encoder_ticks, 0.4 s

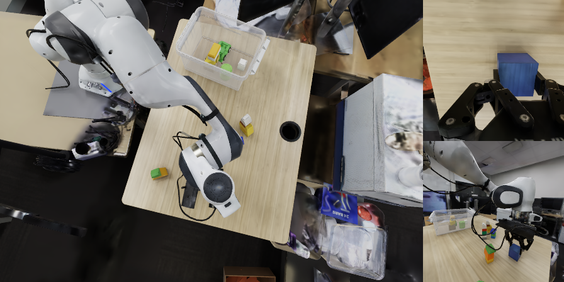R joints -24 42 -20 -86 19 126 -45, 548 -456 41, 0 0 -100, 8 100 0, 51. Camera 531 -458 876, -3 22 -98, 99 12 0
1780,2530,1816,1068,2260,3481,1540,51

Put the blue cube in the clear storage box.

1850,2378,1792,932,2213,3469,1600,11
